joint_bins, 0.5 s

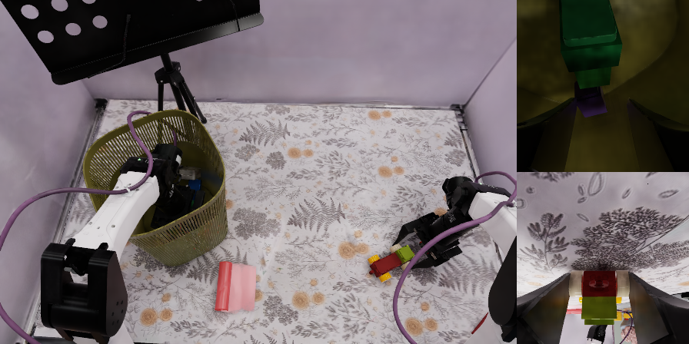R joints -12 114 74 -60 -12 50, 296 -305 15, -13 23 -96, -89 -46 1, 61. L joints -6 109 83 -62 9 2, 322 246 61, 1 -16 -99, -14 -98 16, 54. Camera 45 48 873, 48 2 -87, 3 -100 -1

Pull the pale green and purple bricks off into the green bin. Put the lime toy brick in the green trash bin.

128 128 128 128 128 128 58 126 92 151 126 121 125 158
